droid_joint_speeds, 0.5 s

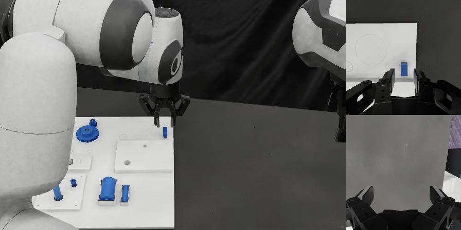R joints 0 -41 0 -152 -1 112 46, 335 -253 315, 2 -2 -100, -100 1 -2, 85. L joints -20 26 6 -118 -4 144 -62, 575 108 66, 0 0 -100, 11 -99 0, 30. Camera -340 -7 908, 74 8 -67, 10 -99 0

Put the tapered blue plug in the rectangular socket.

[0.00, 0.00, 0.00, 0.00, 0.00, 0.00, 0.00, 0.00, 0.00, 0.04, 0.00, 0.00, -0.01, 0.05, -0.02, 0.65]
